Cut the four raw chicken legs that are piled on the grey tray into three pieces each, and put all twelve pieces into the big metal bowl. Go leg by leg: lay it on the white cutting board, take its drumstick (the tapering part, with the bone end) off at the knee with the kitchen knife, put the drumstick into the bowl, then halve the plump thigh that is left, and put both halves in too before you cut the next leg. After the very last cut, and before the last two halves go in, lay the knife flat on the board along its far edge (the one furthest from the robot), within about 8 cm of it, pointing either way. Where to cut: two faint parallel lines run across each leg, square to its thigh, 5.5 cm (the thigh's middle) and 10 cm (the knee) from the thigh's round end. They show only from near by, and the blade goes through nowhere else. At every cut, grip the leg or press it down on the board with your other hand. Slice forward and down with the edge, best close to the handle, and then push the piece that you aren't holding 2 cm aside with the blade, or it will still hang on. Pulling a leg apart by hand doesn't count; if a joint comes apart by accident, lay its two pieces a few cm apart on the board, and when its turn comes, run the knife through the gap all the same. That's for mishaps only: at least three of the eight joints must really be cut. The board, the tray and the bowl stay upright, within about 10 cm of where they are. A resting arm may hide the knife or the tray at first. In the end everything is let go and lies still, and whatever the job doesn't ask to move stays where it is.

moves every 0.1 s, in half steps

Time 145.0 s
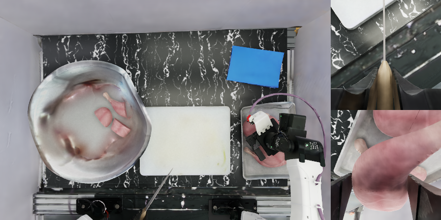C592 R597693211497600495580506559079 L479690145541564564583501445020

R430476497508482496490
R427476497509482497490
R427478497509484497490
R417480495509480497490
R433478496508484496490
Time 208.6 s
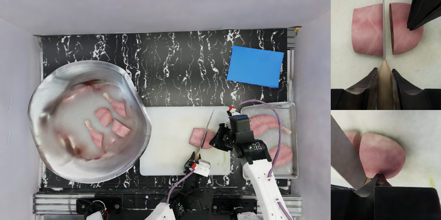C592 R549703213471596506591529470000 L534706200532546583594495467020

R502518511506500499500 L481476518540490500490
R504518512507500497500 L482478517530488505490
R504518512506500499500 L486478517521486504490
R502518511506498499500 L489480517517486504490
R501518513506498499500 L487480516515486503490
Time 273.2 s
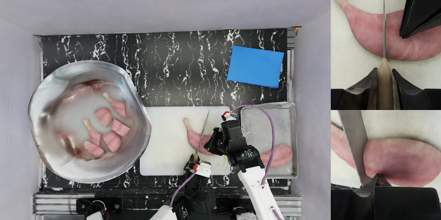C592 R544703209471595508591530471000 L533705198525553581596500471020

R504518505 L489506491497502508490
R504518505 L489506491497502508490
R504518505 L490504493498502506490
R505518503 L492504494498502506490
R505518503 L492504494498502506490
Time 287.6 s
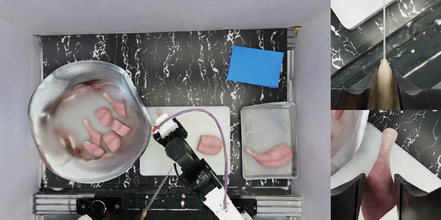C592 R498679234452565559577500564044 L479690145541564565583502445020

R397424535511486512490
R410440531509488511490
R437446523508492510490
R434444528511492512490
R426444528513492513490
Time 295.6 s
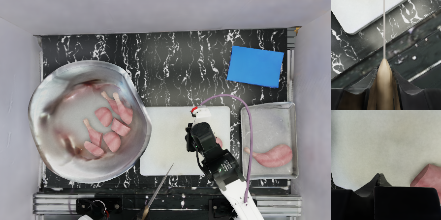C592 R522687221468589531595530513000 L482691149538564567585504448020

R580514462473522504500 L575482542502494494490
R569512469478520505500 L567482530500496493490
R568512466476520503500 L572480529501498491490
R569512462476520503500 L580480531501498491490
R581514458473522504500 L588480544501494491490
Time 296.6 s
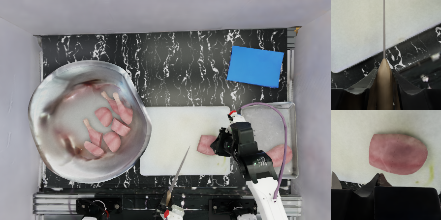C592 R549694212473595515593530479000 L505689165529560575591506459020

R542522470482508502500 L575480535499496490490
R524520475486504503500 L576478538501496488490
R523524477485504504500 L589476550502494489490
R522522478486504503500 L573480541501496488490
R515516484489504502500 L571480542502496489490
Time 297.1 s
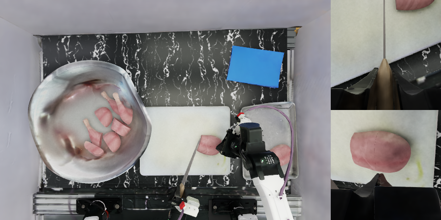C592 R555696209473596512592529473000 L517688172527558577593506463020

R505512484491500503500 L572478543502494489490
R503512485491500503500 L587476553504492491490
R503512485491500503500 L570480546504494491490
R503510488491500503500 L555494544503496492490
R503510488492500502500 L541502539503496495490
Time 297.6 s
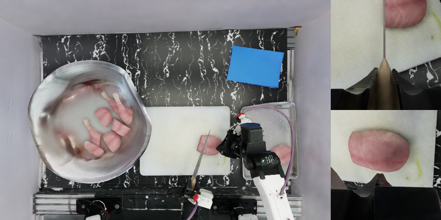C592 R555696209472596510592529473000 L528688179524557578594505467020

R502508489494500501500 L548500539503498492490
R500506493 L551500539504498491490
R499504497 L544496534502498489490
L537488527502500489490
L535486523502500489490
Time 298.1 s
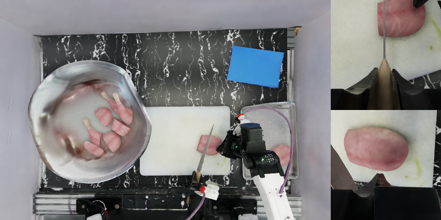C592 R555698207472596508591529472000 L533692184522557579595506469020

L530488520502500489490
L530492520501500488490
L527496520499500490490
L527496520499500490490
L527494520499500490490
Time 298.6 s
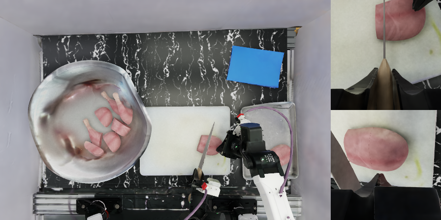C592 R555698207472596508591529472000 L535694185522557580595507469020

L528490516501502488490
L526486512501502488490
L522482510501502488490
L521482509499502490490
L521484509499502490490
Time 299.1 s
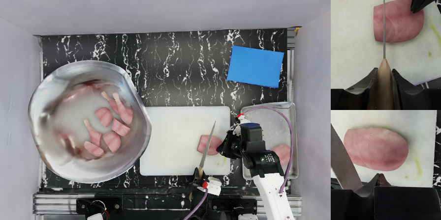C592 R555698207472596508591529472000 L536694186522556580595506469020

L518484509499502490490
L518486509499502490490
L513490506500502493490
L509492501
L507494497
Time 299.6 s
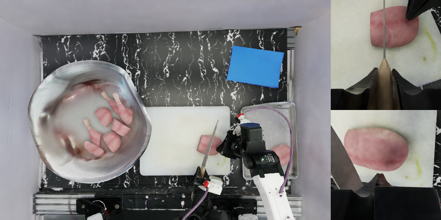C592 R555698207472596508591529472000 L538693188525555580595503469020

L502496497
hold
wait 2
R502512501500502500500 L509506497496498502490
R503522499500506500500 L519512496493498503490
R503524499498506499500 L521514497493498503490
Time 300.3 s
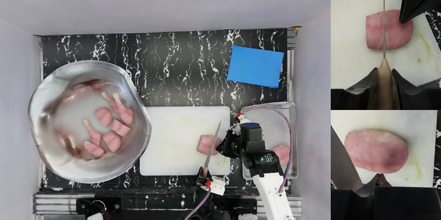C592 R555699208472596509591530472000 L541691188526555579595501468020

R502526497497506501500 L511528495492498504490
R502524501 L496538492493498507490
R503524499 L494538494494496508490
R501518498 L494530494497496505490
R501518498 L496522495497496505490
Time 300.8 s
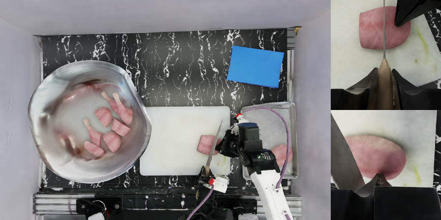C592 R555703208472596509591530472000 L542695188525557578595501469020

R502518501 L493516496
R501522498 L493512496
R501518498 L493514496
R501518498 L493514496
R501518498 L493514496
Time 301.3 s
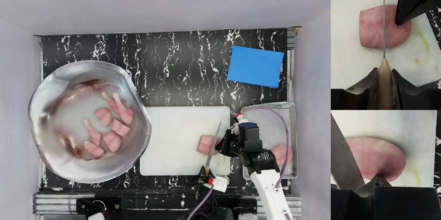C592 R555703208471595509591530471000 L542696188524558578595502470020

R501518498 L495510497
R501518498 L497504498
R501518498
R501518498
R501518498
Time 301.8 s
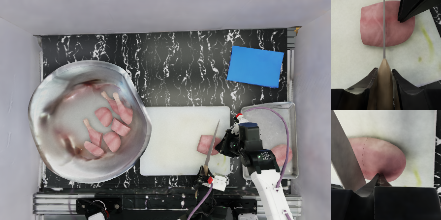C592 R555703208471595509591531471000 L541697187523559578595503470020

R502518497
R501516498
R501516498
R501518498
R501518498
R501516498
R501516498 L499506502
R501518498 L499514502
R501518498 L499520502
R501518498 L499528504
R501516498 L499536509
R501516498 L496540514
R501518498 L495542516
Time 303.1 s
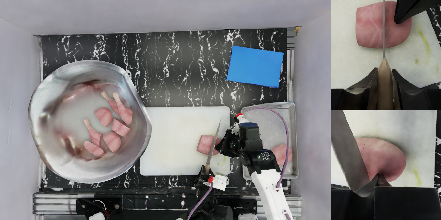C592 R555703208471595509590531471000 L543698188524557578596500470020

R501518498 L492542519
R501516498 L489542517
R501516498 L486546517498502506490
R501518498 L483550518497502508490
R501518498 L483554518496502509490
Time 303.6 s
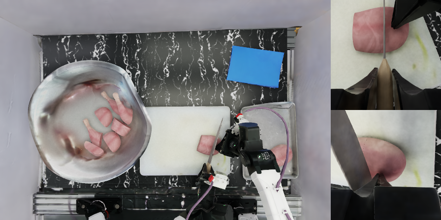C592 R555703208471595509590531471000 L545698190526555580595498470020

R502518497 L482558519495502511490
R501518498 L480562520495502511490
R501518498 L479564517494502513490
R501516498 L477564516494502513490
R501516498 L475564512493502514490
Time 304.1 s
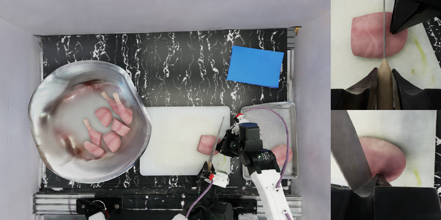C592 R555703208471595509590531471000 L546699191527553580595497470020

R501516498 L475564510491502513490
R501516498 L473564508490502515490
R502516497 L473562508490502515490
R501518498 L473562508490502515490
R501516498 L474560507490502515490
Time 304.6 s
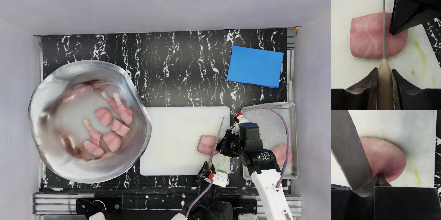C592 R555703208471595509590531470000 L546699192527553581595497470020

R501516498 L472558506492500516490
R502518497 L471556507492500516490
R501516498 L471556507492500516490
R501518498 L472556506492500516490
R501516498 L472554506490500515490
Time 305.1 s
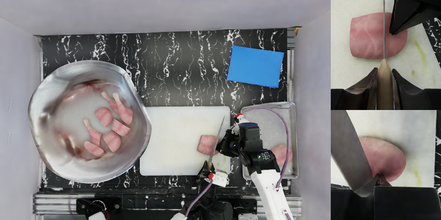C592 R555703208471595509590531470000 L546699192527553581595496470020

R501516498 L472554506490500515490
R501516498 L472554506490502515490
R501516498 L472554506492500516490
R501516498 L472554506492500516490
R501518498 L471552507492500516490
R501516498 L472552506489500517490
R501516498 L472552506489500517490
R501516498 L472554506489500517490
R501516498 L472552506491500518490
R501518498 L500500500500500500490
R501518498
R501516498
R501516498 L500504500
R501518498 L500492500495502504490
R502516497 L498480499493502507490
R501516498 L496472495491502511490
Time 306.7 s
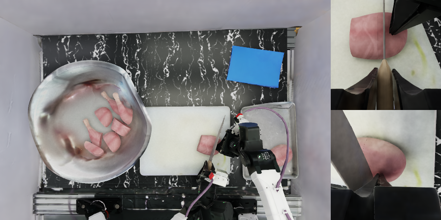C592 R555703208471595509590531470000 L546699192527554580595497470020

R501518498 L491464489488502511490
R501518498 L483468482489502509490
R502518497 L481472475491502506490
R501516498 L483474472493502503490
R501516498 L479474470492502504490
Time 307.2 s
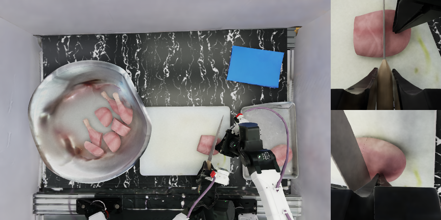C592 R555703208471595509590531470000 L545699192524558578595500470020

R502518497 L478474468494502506490
R502518497 L477478466493504507490
R502518497 L475480465493504507490
R501516498 L473486465493504507490
R501516498 L473486465493504507490
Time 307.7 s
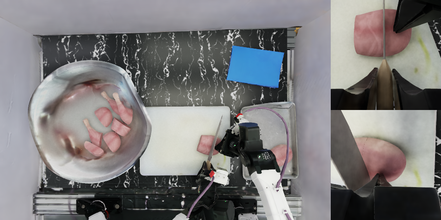C592 R555703208471595509590531470000 L545699192524558578596499471020

R502518497 L473486468493506507490
R501516498 L473486468493506510490
R502518497 L474486466493506510490
R501516498 L475488469493506510490
R501516498 L484480473495504504490
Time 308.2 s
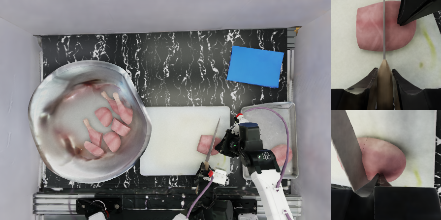C592 R555703208470595509590531470000 L543700190523561576595502470020

R501516498 L486474478
R501516498 L487472487
R501516498 L493474496
R502518497 L498480506
R502516497 L504488508505498496490
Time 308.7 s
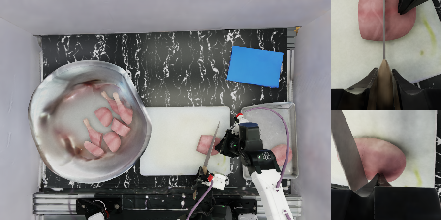C592 R555703208470595509590531470000 L540698186523564573595503468020

R501516498 L506492509505498496490
R502516497 L507492507505498496490
R501516498 L507492507505498496490
R502516497 L507492507505498496490
R502516497 L507492507505498496490
R501516498 L507492507505498496490
R501516498 L507494507505498496490
R502516497 L507494504
R501516498 L509498501
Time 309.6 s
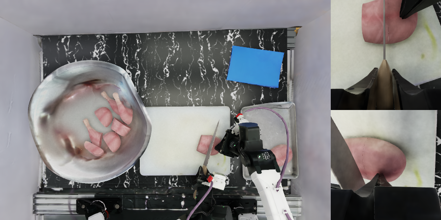C592 R555703208470595509590531470000 L540697187522561576595504469020

R501516498 L508500498
R502516497 L507502497
R501516498 L504502498
R502516497 L502504497
R502516497 L502504497
R502516497 L502504497
R501516498 L502504497
R501516498 L501504498
R502516497 L502504497
R502516497 L502504497
R501516498 L502504497
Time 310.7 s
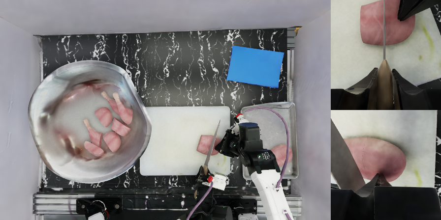C592 R555703208470595509590531470000 L541697187523561576595502469020

R502516497 L501504498
R501516498
R502516497
R502516497
R502516497
R502516497 L499508502
R502516497 L499516502497500501490
R502516497 L501524506
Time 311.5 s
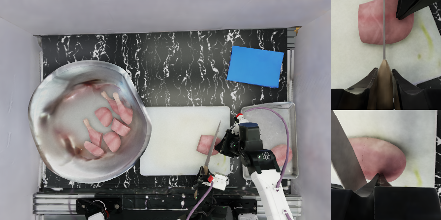C592 R555703208470595509590531470000 L542697187524562575595502468020

R502516497 L499530509
R502516497 L499536516
R502516497 L496544521
R502516497 L493550524497498505490
R501516498 L493556524498498506490
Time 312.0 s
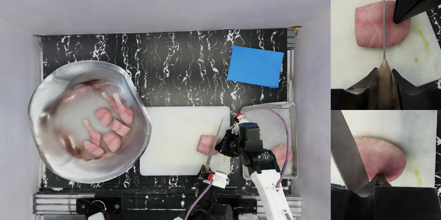C592 R555703208470595509590531470000 L543698189526561575595499468020

R502516497 L492554519497498508490
R501516498 L492552516497498508490
R502516497 L492554516497498508490
R502516497 L491556518497498508490
R502516497 L490562519496498509490
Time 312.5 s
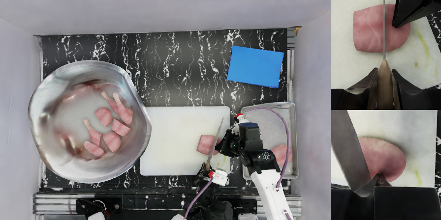C592 R555703208470595509590531470000 L544698190527560575595498468020

R502516497 L487566520496498509490
R501516498 L485568519495498511490
R501516498 L483568518495498511490
R502516497 L481568514494498513490
R502516497 L478568512493498514490
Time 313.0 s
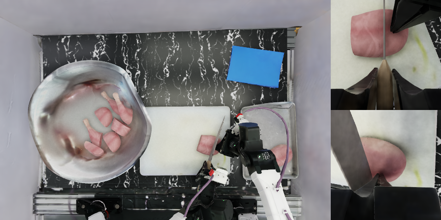C592 R555703208470595509590531470000 L545699192528559576595496468020

R502516497 L477568509493498514490
R502516497 L477566509493498514490
R501516498 L477566509493498514490
R502516497 L477564509493498514490
R502516497 L477562506493498514490
R502516497 L477560506493498514490
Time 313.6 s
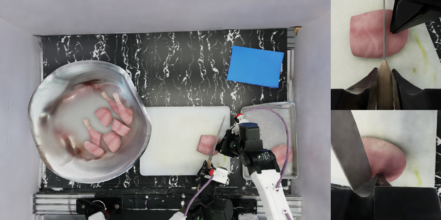C592 R555703208470595509590531470000 L546699192528559576595496468020

R502516497 L477560506493498514490
R501516498 L475560505493498514490
R502516497 L475560505493498514490
R502516497 L475560505493498514490
R502516497 L475560505493498514490
R502516497 L475560505493498514490
R502516497 L475558505493498514490
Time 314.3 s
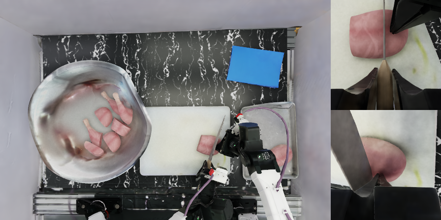C592 R555703208470595509590531470000 L546699192528558576595496468020

R502516497 L475560505492498516490
R501516498 L475558505492498516490
R502516497 L500500500500500500490
R502516497
R502516497
R502516497
R501516498
R502516497 L497492501498500503490
R502516497 L497480501496500507490
R502516497 L493472496494500508490
R502516497 L487468491492500512490
R502516497 L481470482493498510490
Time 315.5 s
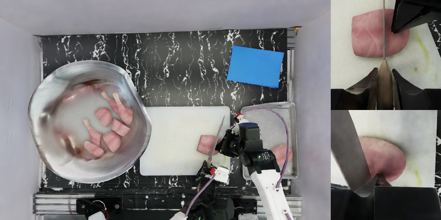C592 R555703208470595509590531470000 L545698192526562574594500467020

R502516497 L478472478496498507490
R502516497 L479474477
R502516497 L479474474498498503490
R502516497 L477474473
R502516497 L473480475
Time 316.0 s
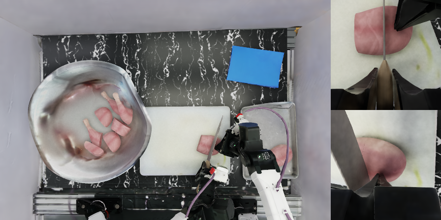C592 R555703208470595509590531470000 L544698192525563574595500468020

R501516498 L472484474498498506490
R502516497 L468490472497500508490
R501516498 L478478476
R502516497 L478476478
R502516497 L479472481
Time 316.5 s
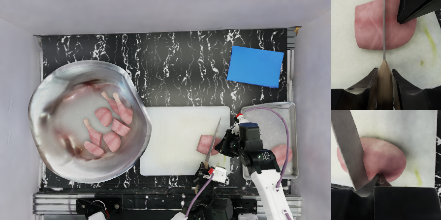C592 R555703208470595509590531470000 L542701190524564573595501468020

R501516498 L481470482
R501516498 L479470484
R501516498 L480472487
R502516497 L482474491
R502516497 L488482497
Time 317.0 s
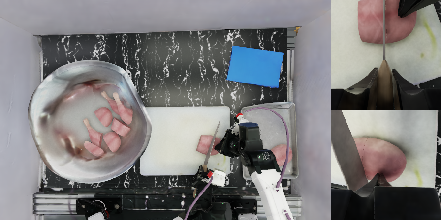C592 R555703208470595509590532470000 L540698187523566571594503467020

R504516498 L495490504
R504516498 L504494508505496496490
R502516497 L512494511504496493490
R502516497 L513494509504498493490
R504516498 L514494507504498493490
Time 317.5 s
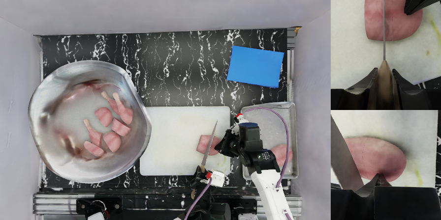C592 R555703208470595509590532470000 L538698187521566572595505468020

R504516498 L514496504503500492490
R502516497 L514496504502500494490
R502516497 L512498503
R504516498 L507500500
R504516498 L504502501
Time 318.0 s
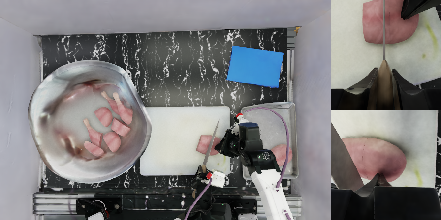C592 R555703208470595509590532470000 L540697188523565573595503468020

R502516497 L503502499
R502516497
R502516497 L503504499
R504516498
R504516498
R502516497
R502516497
R504516498
R502516497
R504516498
R504516498
R504516498 L499504497
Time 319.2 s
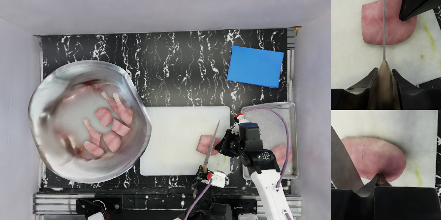C592 R555703208470595509590532470000 L540696188523564573595502468020

R502516497 L499506497
R502516497 L498506499
R502516497 L498504499
R502516497
R502516497
R504516498
R504516498 L500508500
R504516498 L500516500
R502516497 L501524503497500501490
R504516498 L502530504
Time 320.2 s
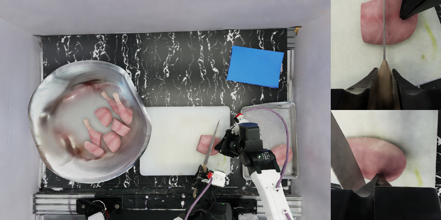C592 R555703208470595509590532470000 L540698188523565573595503468020

R504516498 L504532508
R504516498 L504532512
R502516497 L502538516
R504516498 L501542520
R504516498 L496534517
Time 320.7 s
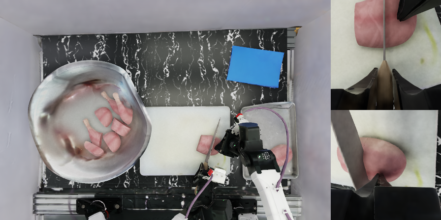C592 R555703208470595509590532470000 L542701189523564573595501469020

R504516498 L495530516
R502516497 L495532518
R504516498 L496536521
R504516498 L496540524
R504516498 L498544525
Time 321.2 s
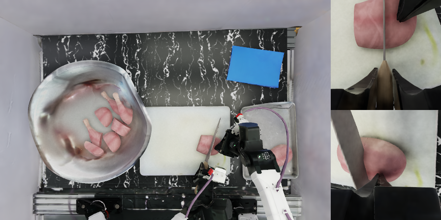C592 R555703208470595509590532470000 L542701190523564573595502468020

R502516497 L497546527
R502516497 L497544527
R502516497 L498544525
R504516498 L496544524
R504516498 L496542524
